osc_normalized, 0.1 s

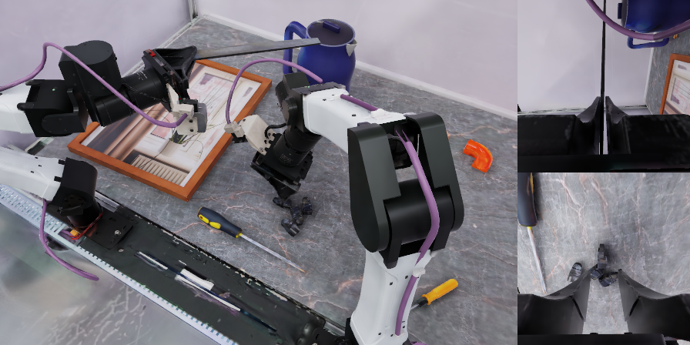R 238 -34 64, -6 35 -94, 99 11 -2, 39. L 252 168 299, 92 -39 -3, -3 2 -100, 6. Camera -205 -227 716, 54 31 -78, 50 -87 0

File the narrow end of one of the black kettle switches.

[0.000, 0.000, 0.000, 0.000, 0.000, 0.000, 0.08, -0.001, -0.001, -0.004, 0.002, -0.001, -0.004, 1.00]
